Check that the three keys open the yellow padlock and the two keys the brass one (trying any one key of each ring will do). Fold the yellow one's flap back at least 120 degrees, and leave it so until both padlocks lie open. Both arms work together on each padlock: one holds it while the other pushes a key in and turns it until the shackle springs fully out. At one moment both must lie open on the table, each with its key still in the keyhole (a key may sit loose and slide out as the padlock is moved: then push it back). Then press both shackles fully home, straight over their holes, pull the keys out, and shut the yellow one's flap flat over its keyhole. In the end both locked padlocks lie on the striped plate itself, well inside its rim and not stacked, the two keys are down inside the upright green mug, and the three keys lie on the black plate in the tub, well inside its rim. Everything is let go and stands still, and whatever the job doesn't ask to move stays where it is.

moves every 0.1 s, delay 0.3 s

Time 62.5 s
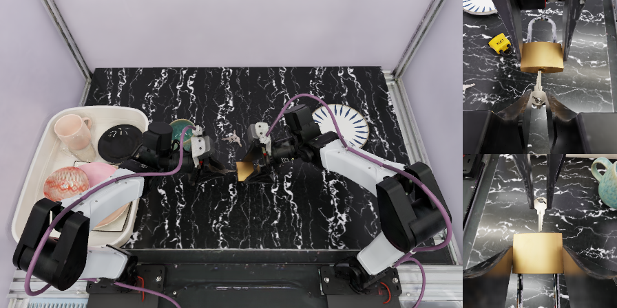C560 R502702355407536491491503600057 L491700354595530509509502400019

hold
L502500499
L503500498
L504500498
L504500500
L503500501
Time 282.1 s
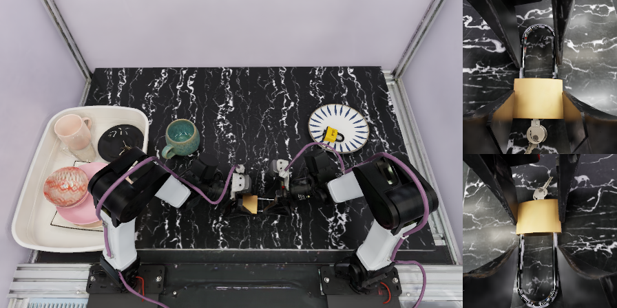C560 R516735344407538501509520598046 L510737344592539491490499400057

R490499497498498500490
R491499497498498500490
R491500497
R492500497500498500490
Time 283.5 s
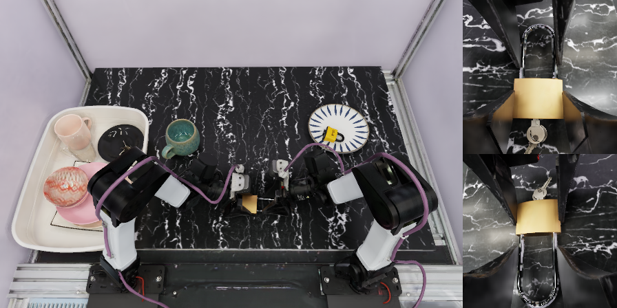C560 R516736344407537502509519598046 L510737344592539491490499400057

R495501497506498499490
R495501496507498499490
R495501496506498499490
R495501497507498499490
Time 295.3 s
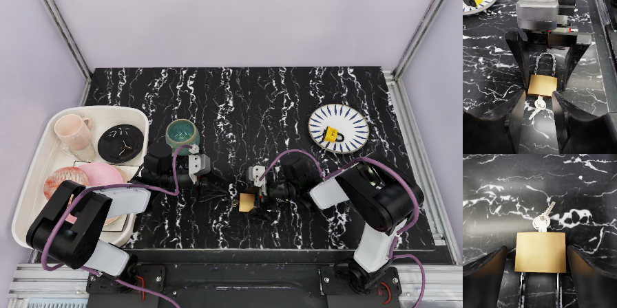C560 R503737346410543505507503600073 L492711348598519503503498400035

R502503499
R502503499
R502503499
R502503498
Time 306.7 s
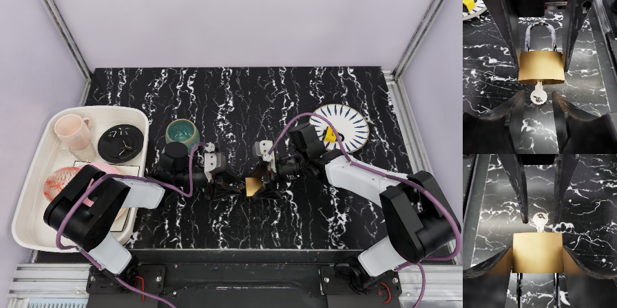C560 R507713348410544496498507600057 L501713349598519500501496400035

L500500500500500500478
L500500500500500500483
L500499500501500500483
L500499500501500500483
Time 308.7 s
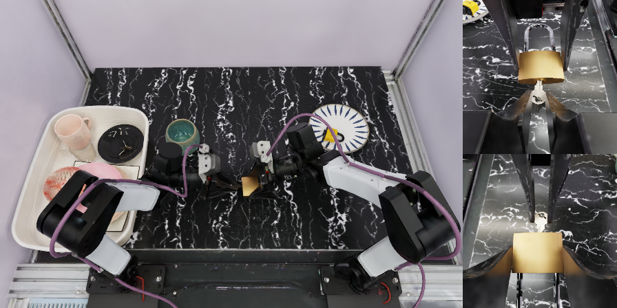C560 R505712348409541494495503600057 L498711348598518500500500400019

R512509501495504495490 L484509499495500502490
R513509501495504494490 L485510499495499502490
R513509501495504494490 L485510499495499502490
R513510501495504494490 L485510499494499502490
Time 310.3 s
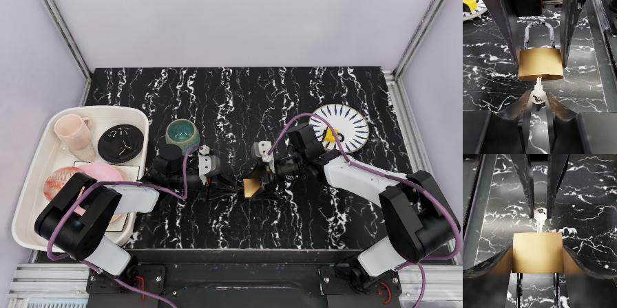C560 R507713347410543494496508600057 L498712347598519501502498400019

R496495502503498502490 L508496505
R496494502503498503490 L506495505
R496494502503499503490 L504495505
R496494502502499503490 L504495505
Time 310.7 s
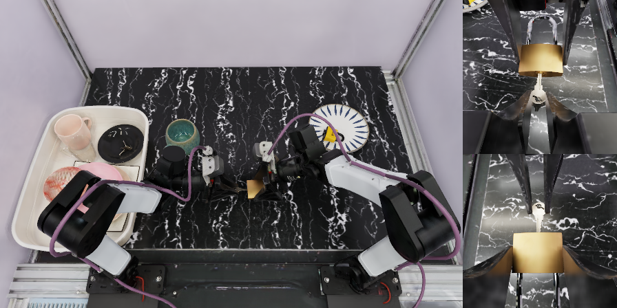C560 R508715347411546495499510600057 L499714347598521503504495400019

R496494502502499502490 L504495505
R497495502502499502490 L504496504
R497495502 L503496504
R497495501 L503496503
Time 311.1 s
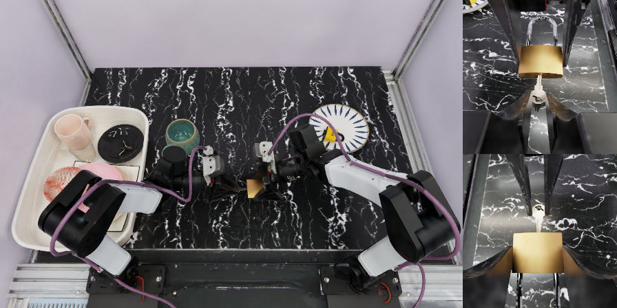C560 R508714347411546495499509600057 L500714347598521504505496400019

R498496501 L502496502
R498496500 L502497502
R498497500 L501497501
R499497499 L501498500
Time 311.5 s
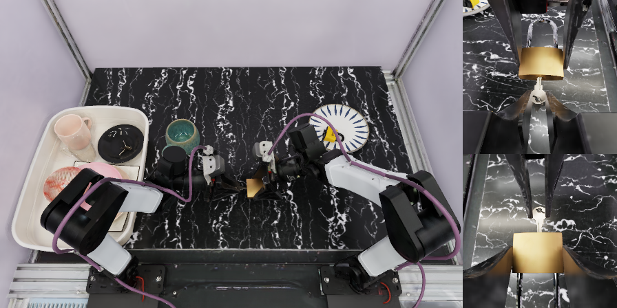C560 R508714348411545495499507600057 L500713348598519504505496400019

R499498499
R499499498
R499499498
hold
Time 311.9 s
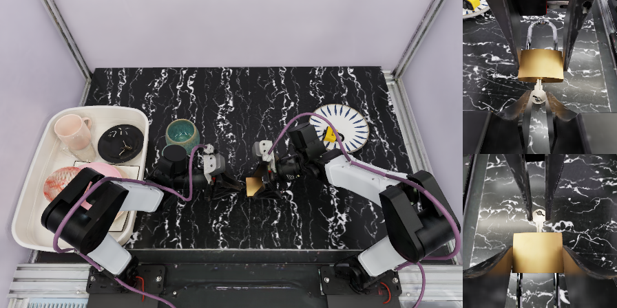C560 R508714348411545496499506600057 L501713348598519504505497400019

hold
L498500500
L496500500
L494500500500499500490
L493500500
L492500499
L491500498500498500490
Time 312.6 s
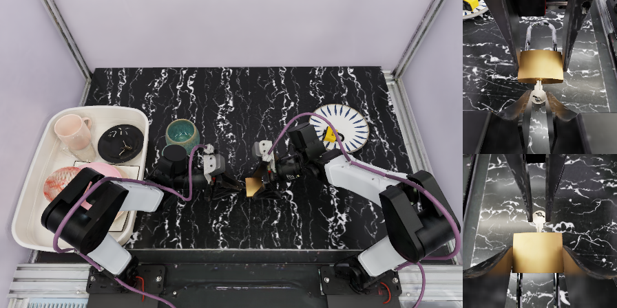C560 R507713348410544495498507600057 L501713348598519503504496400019

L489500498
L488501498
R502502500 L486503497
R502503499 L484504496
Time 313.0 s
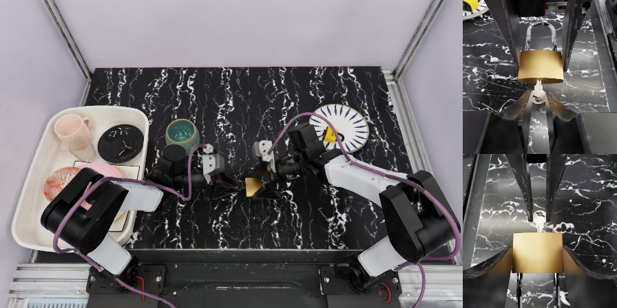C560 R507713348410544495498506600057 L500712348598518503503497400019

R502503499 L485504496
R502503499 L485504496
R502503499 L484504496
R502503499 L485504496
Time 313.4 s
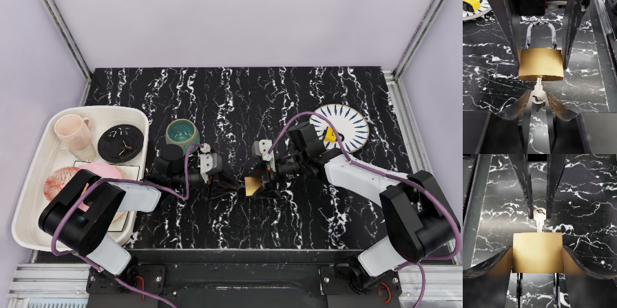C560 R507712348410543495497506600057 L499712348598518503504496400019

R502503500 L487504496
R502503500 L490504496
R502503500 L492505496
R502503501 L492506496
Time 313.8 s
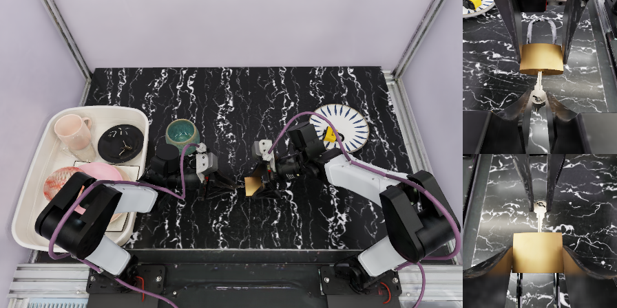C560 R507712348410543495497506600057 L497711348598518504504496400019

R501502501 L493507496
R501502501 L496506497
L498504498
L499502499
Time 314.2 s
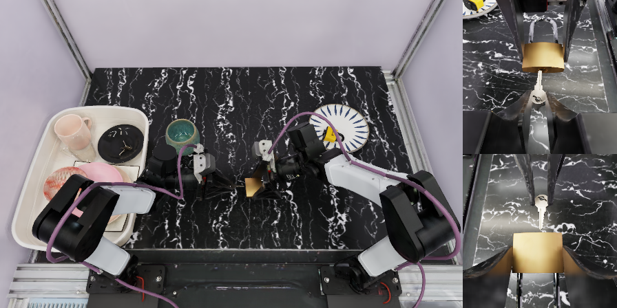C560 R507713348410544494497507600057 L495711348598517504505497400019

L499502499
hold
hold
hold
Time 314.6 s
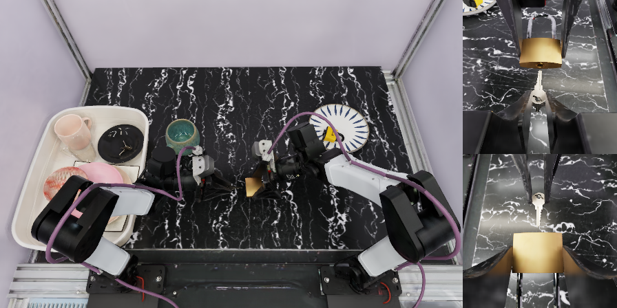C560 R507713348411544495498507600057 L494712347598518504505497400019

hold
hold
hold
hold
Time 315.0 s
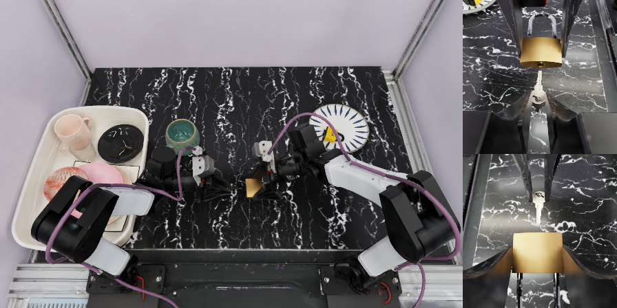C560 R508714347411545495498508600057 L494712347598518504505496400019

hold
hold
hold
R508500512500502499490 L497488502499499500490
R516500524500503499490 L493477503499498501490
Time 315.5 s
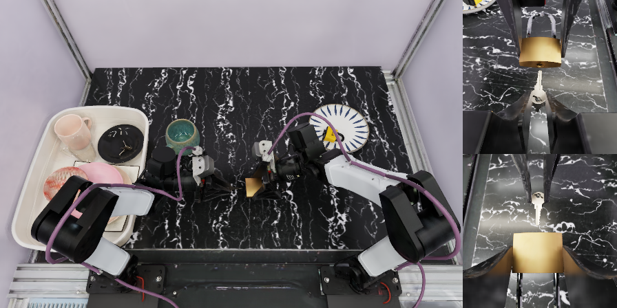C560 R507713348410544495498507600057 L494713347598518504505496400019

R523501534500504498490 L490469513496494503490
R526500540500504497490 L489466524493490506490
R525498538499503498490 L490472533489487508490
R524498533498502498490 L487482536485484511490
R525498531497501499490 L485491533483483513490
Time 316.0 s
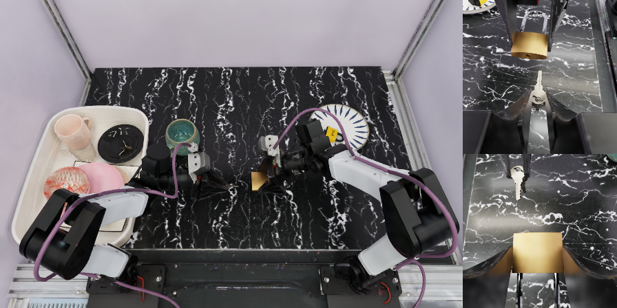C560 R513714355411546501503505600057 L492707348598519508509495400019

R525498530496501500490 L483492532482482514490
R526498530495501501490 L482492531483481514490
R525497528495501502490 L481494530483481514490
R525496527495501502490 L479498528482481514490
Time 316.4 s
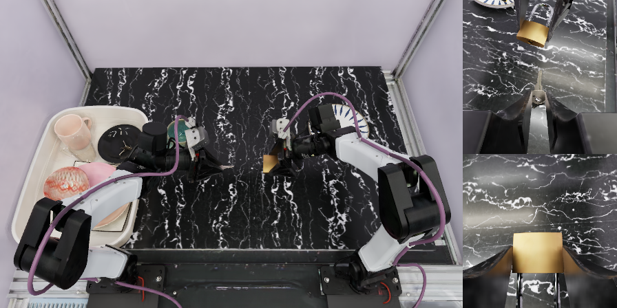C560 R522714367413549508510502599057 L489699358594528518522487403019

R524495526495501503490 L478500528481481515490
R524495526495501503490 L477499527482481515490
R525495526495501504490 L478497527482481515490
R525496525494501504490 L477497526483481515490
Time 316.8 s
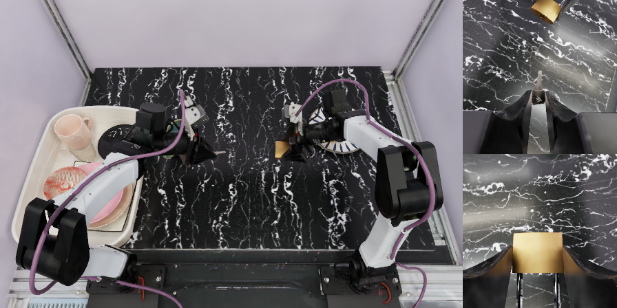C560 R532714379415551513515501599057 L484695367586542529540479411019

R525496524494501505490 L476498526483481516490
R524496524494501505490 L475500525484481516490
R524496523494501505490 L475500525484481516490
R524496523494502505490 L475500524484481517490
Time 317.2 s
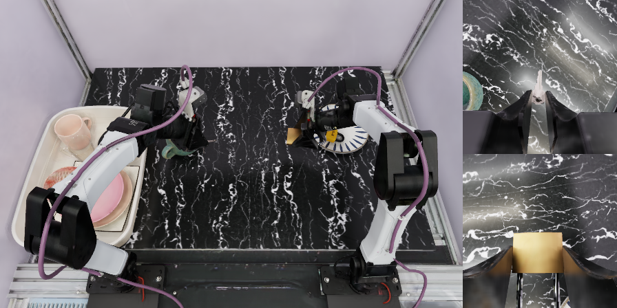C560 R542713390417552517520500598057 L478692375574557535557474422019

R524496523493502506490 L474500525484482517490
R525497522493502506490 L474500525485482518490
R525498522493502507490 L473502524485482518490
R525499520493502507490 L472504522485482519490
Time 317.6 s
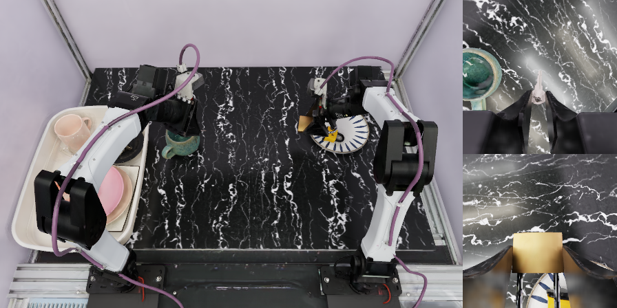C560 R552713401418553521524500597057 L473690383559572537572475435019

R525499519493503507490 L472506520485483519490
R526499518493503507490 L470509519485483520490
R526500517493503508490 L469512517485483521490
R526503514493503508490 L470517513486484520490
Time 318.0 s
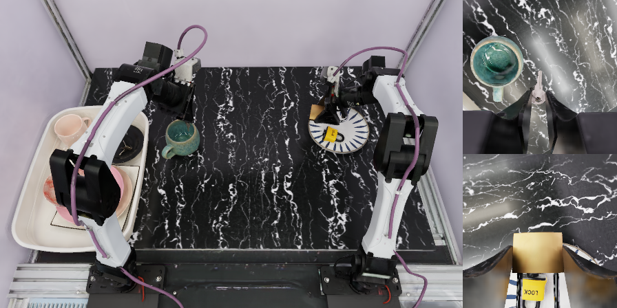C560 R562713411419553525529499596057 L467689392541584536584480449019

R523506509492503508490 L472521508487486518490
R516506501491503508490 L477520502489489515490
R509508496491502508490 L482519500493492511490
R504509493492501508490 L488517501496494508490
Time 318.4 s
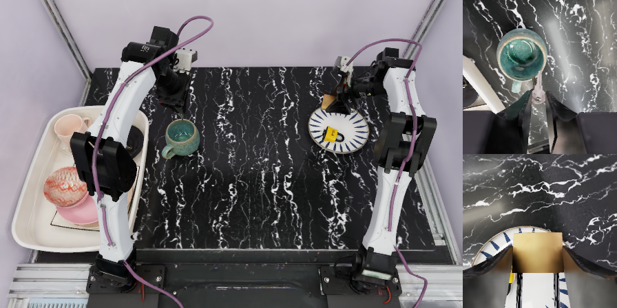C560 R574714421421553530533497594057 L461692400522592531592491463019

R502508493493501508490 L492516501498496506490
R502509494494501508490 L494517502498497505490
R500505494495500508490 L496513504500497504490
R498504494496500508490 L497507506502498503490
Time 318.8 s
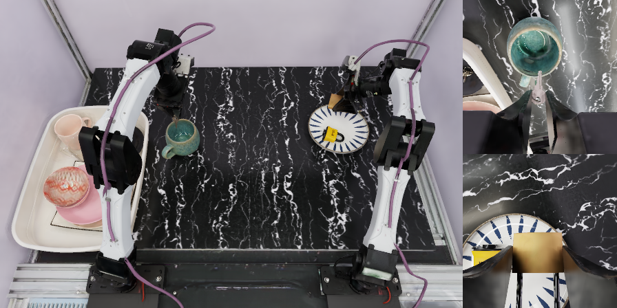C560 R579718424421553531537500593057 L457697399512596525595496468019

R495504494496499508490 L498504507502498502490
R493505492496499508490 L498502506502498502490
R493508491495499508490 L499501506502498502490
R493511491495499508490 L499501506502498502490
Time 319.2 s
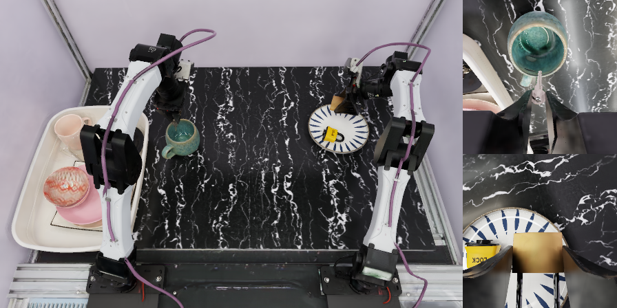C560 R582720424421553531538501593057 L456700398510597522595498469019

R494507492496500507490 L499500506502498501490
R494504493497500507490 L500501505
R494499494497500507490 L500501504
R495490496499500507490 L501501503
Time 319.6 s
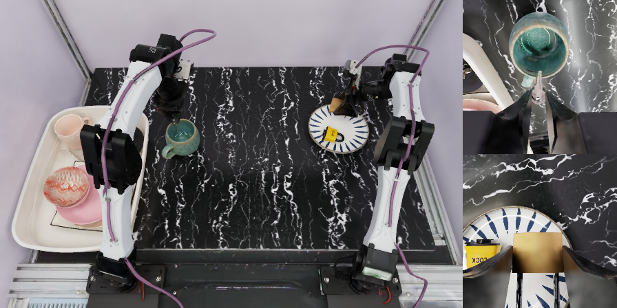C560 R581723424421553530537503593057 L455700399508597523595499470019

R495486496499500506490
R495486496499500506490
R495487496499500506490
R497488497499500505490
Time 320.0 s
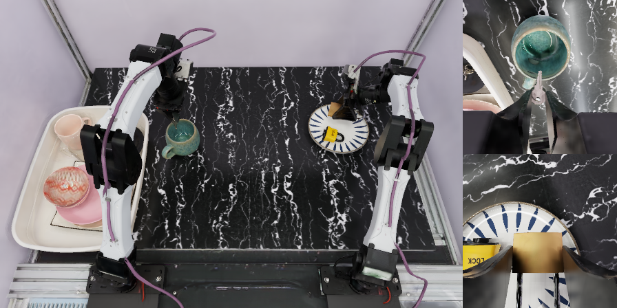C560 R581726423420553529537505593057 L455700400508597525596500471019

R498490497499500503490
R499493498 L501498500
R499500498 L500498500
R499503498
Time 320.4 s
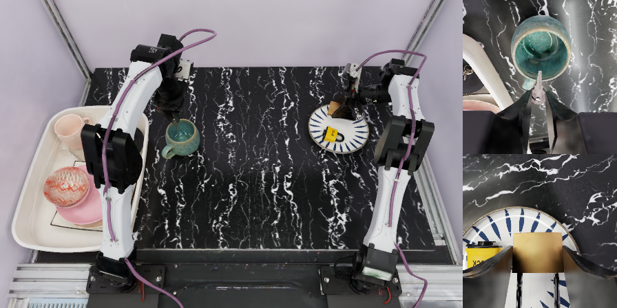C560 R580724423418550530537506593057 L455701400508597524596500471019

R499503499
R500503500
R500503501
R500503501
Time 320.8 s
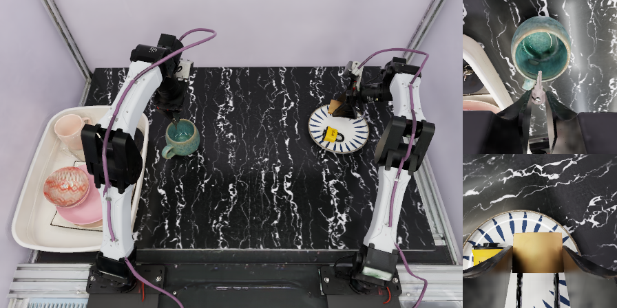C560 R580722422418549529537507593057 L455701400508597524596500471019

R500503501
R500503501
R500503500
R501503500
R501503500
R501503500
R500503500
R500503500
R501503500
R501511500 L501507502501501500490
R502519499 L503516504502501500490
R501527499500500500490 L503525505
R501528499 L503530502
R502521502 L503528502
R502514504504500499490 L503526503504501500490
R502512503504500499490 L503526502504501499490
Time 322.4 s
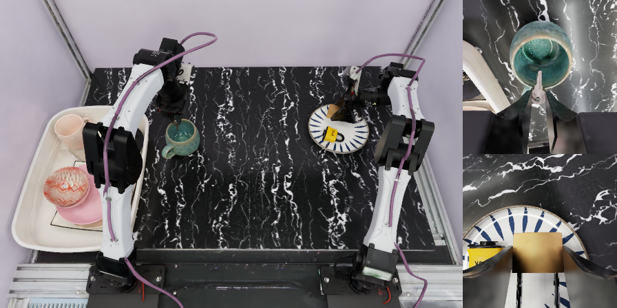C560 R580728421417549528537510592057 L456706401508597524596500471019

R502512501 L503522501504501499490
R502507501 L503512502505501499490
R502504502 L503507503505501499490
R502504501 L502505502504501499490
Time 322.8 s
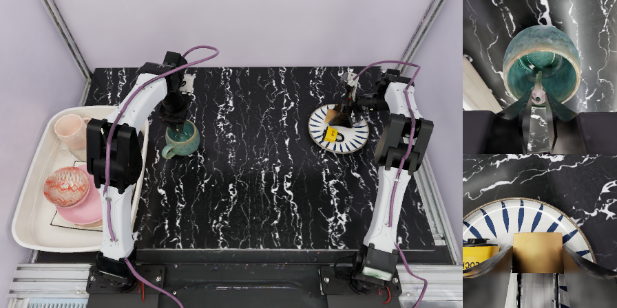C560 R580734421417548529537509592057 L455717401507597522596500471019

R502503500 L502505500504501500490
R502503500 L502504497
R502504499 L501504496
R502503499 L501503497
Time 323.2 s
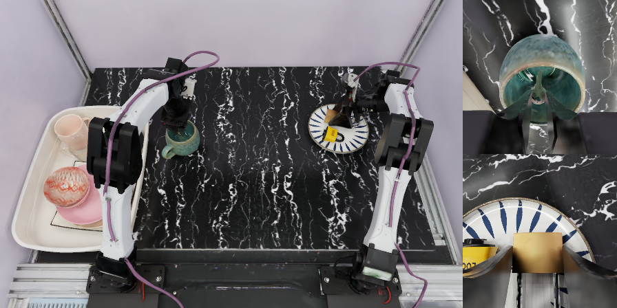C560 R580734422417547530537507593057 L456722402508597525596500471019

R502503499 L501503497
R502503499 L501504496
R502503499 L501502495
R502503499 L501500495
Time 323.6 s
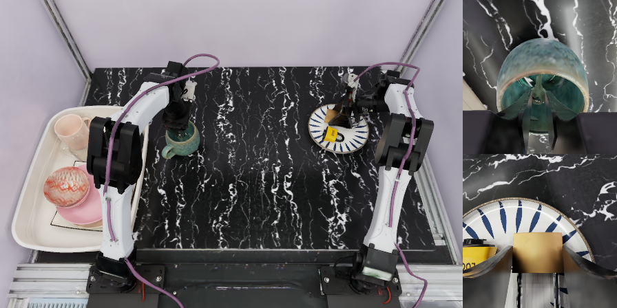C560 R580734422417547530537507593057 L456725402508596526596500471019

R502503499 L501497496
R502503499 L500497495
R502503499 L500497494
R502503499 L500497494
